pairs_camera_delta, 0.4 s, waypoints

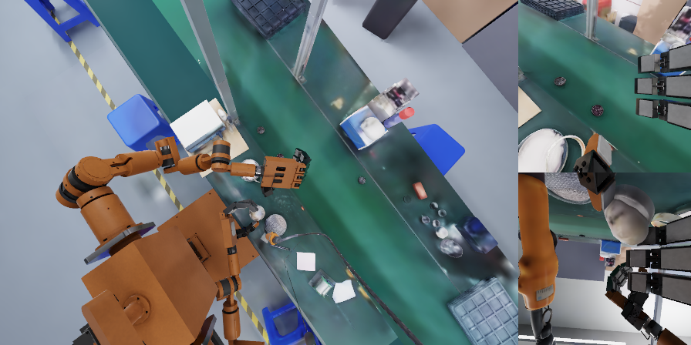R -17 218 1061, 99 -6 11, -3 76 65, 50, tips -131 -48 136, -163 -118 129, -125 -135 130, -101 -159 117. L 90 -19 990, -26 -41 87, 77 -63 -6, 71, tips -134 54 133, -164 134 127, -139 162 127, -114 187 115. Camera 1168, -1 -9 -100

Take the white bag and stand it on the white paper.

R: position x=-30 y=+97 z=+14 rotation rx=+1.4 ry=-4.0 rz=-1.4 grip=-1 thumb thumb_x=+0 thumb_y=+0 thumb_z=+0 index index_x=-1 index_y=-1 index_z=+0 middle middle_x=+0 middle_y=+0 middle_z=+0 ring ring_x=+0 ring_y=+0 ring_z=+0 | L: position x=+10 y=-51 z=+89 rotation rx=-1.4 ry=+5.4 rz=-7.8 grip=-6 thumb thumb_x=+0 thumb_y=+0 thumb_z=+0 index index_x=+5 index_y=-4 index_z=+1 middle middle_x=+5 middle_y=-4 middle_z=+1 ring ring_x=+3 ring_y=-3 ring_z=+1
